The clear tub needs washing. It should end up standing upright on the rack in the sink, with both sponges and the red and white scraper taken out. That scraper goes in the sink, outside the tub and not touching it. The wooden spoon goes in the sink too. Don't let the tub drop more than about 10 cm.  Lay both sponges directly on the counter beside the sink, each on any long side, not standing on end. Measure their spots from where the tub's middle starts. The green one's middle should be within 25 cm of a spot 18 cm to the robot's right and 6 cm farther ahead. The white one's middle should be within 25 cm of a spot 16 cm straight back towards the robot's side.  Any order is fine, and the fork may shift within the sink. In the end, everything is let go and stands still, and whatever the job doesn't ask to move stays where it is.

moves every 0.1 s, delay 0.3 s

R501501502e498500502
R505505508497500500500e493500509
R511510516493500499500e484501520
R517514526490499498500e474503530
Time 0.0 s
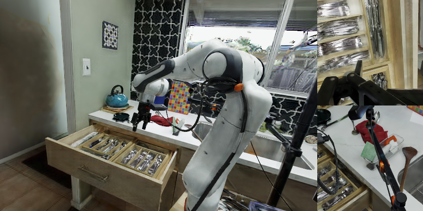C516 R480602452486598484447479418087e553502370

R521515532489499498500e467506536
R527516536489499498500e464510538
R534515540490499498500e460515540
R538512543491498497500e456520539
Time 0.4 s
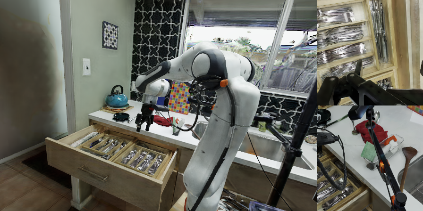C516 R487608461489595472447471421087e545503379

R540506544493497496500e450526537
R541501546495496495500e447532536
R536493541497494494500e451535530
R527483535499491493500e454536523
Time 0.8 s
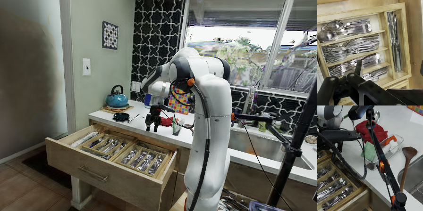C516 R503613477494592460447463424087e529511393

R518476530500489493500e456538518
R509474524501488492500e460538513
R501473519501487492500e466536510
R493476513501488493500e472532506
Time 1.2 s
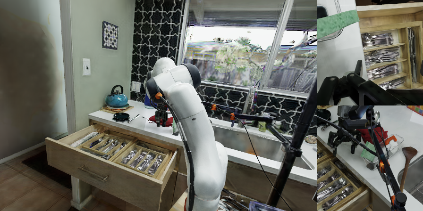C516 R516609493508591459453467418087e510524404

R491480508500490494500e478527505
R492485504500492495500e485520503
R494491502500495497500e492512502
R498496500e497505501
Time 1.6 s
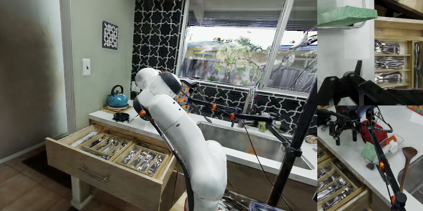C516 R514599498525589463465473411087e499536407

R501499500
hold
hold
hold
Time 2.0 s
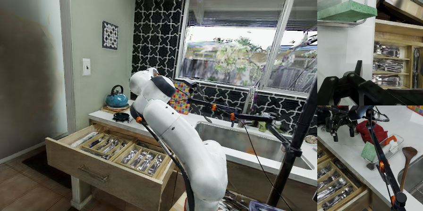C516 R513597499529589464468473409087e495540407

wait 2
R504500501505499497500
R508500501511497494500
R513501499519495490500
R516503496524494488500
R520504496526494487500
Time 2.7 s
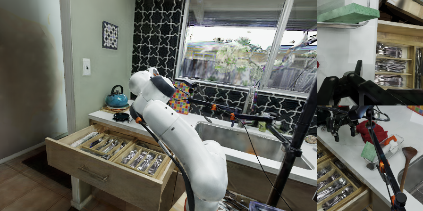C516 R514597500531590468468478408087e493541403

R521504496526494487500
R521503497526494488500
R520502497526494489500
R518502495522495490500
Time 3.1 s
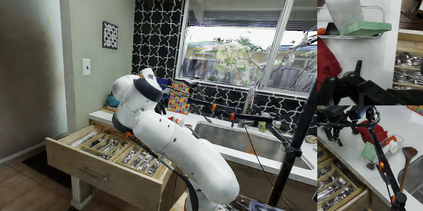C516 R521596500550586507477521405087e480545377

R515502496518495491500
R511502498513497494500
R509502499510498496500
R504502499504499498500
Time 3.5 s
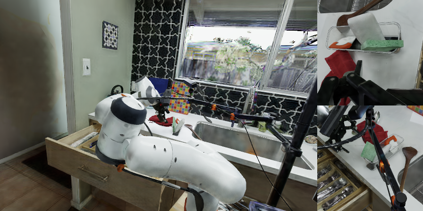C516 R527595499560571537490553416087e473557357

R502502499
R501502500
R501502500
R501502500
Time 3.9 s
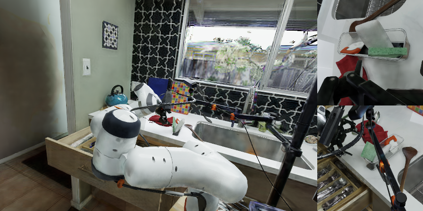C516 R529595498562565544494560421087e472563352

R500502500
R500502501
hold
hold
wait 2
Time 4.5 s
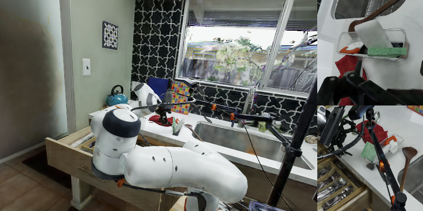C516 R529596499562565544493560420087e472562352

hold
R506507504502500500500
R512513509503500500500
R518518512
R517517513
R512513511
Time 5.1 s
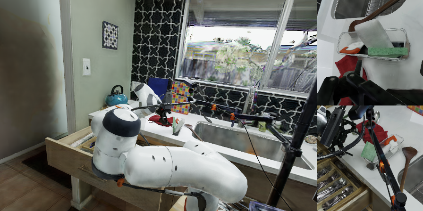C516 R531598500562564545493561421087e472562354

R510511509
R505506505
R502503502
R499501500500500500460
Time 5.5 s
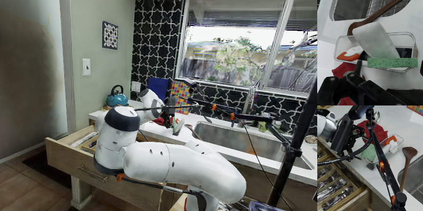C516 R537604504562564545493562422087e471563359

R500501500500500500460
R500501500500500500460
R500500500501500500460
R500500500501500500460
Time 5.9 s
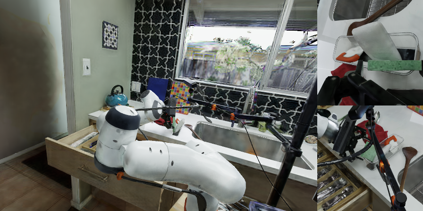C516 R538605505562564545494562422076e471563360

R501500500500500500460
R501500499500500500460
R501500499500500500460
R501487499
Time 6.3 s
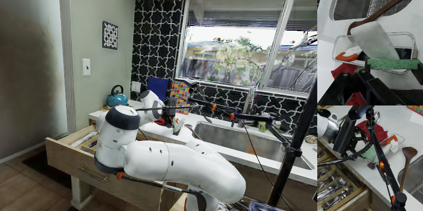C516 R538605505562564546494562422065e471563360

R500474500
R499461500
R498459500
R500470499500501500490
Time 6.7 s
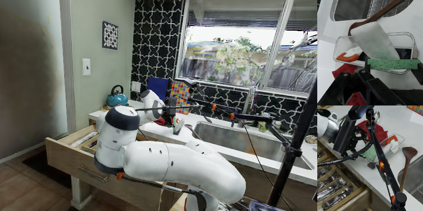C516 R538601505562563546494563422065e471562360

R500480499501502500490
R500492503505508499490
R499495507509513498490
R499498521512518499490
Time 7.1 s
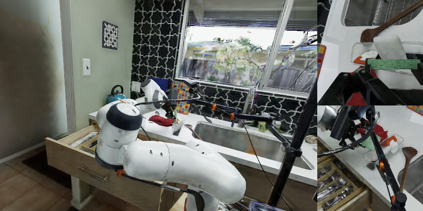C516 R538588505562563546493563423065e472561360

R499499531514521502490
R503497543514522506490
R505496548514521508490e510496562
R510499552514520512490e517485563
